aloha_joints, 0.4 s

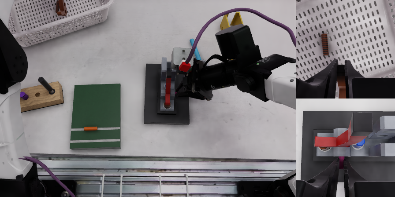R joints 27 89 46 -12 -47 -45, 253 -58 71, 2 82 -57, 100 -3 0, 7. L joints -3 138 133 -51 -3 -4, 573 283 107, 56 3 -83, 3 -100 -1, 12. Camera -3 17 690, 36 1 -93, 1 -100 -1
[-0.048, 2.411, 2.322, -0.894, -0.058, -0.064, 0.14, 0.468, 1.551, 0.809, -0.208, -0.814, -0.782, 0.08]

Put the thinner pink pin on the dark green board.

[-0.046, 2.377, 2.188, -0.721, -0.057, -0.063, 0.00, 0.402, 1.530, 0.800, -0.280, -0.851, -0.865, 0.00]
